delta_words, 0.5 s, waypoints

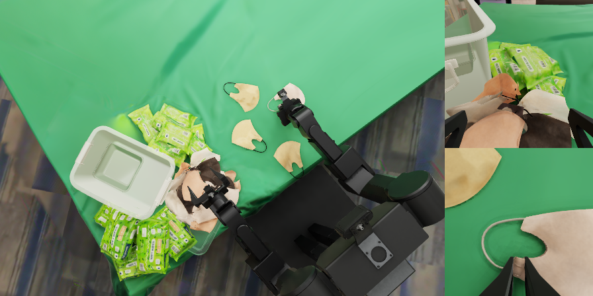R 240 1418 342, -31 84 44, 81 0 58, 11. L -72 1296 47, -60 35 72, 77 0 64, 99. Camera 1437, 0 99 12, 100 0 0

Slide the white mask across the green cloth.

R left 24 up 4 near 39 tipnear 1 close 11 L open 1
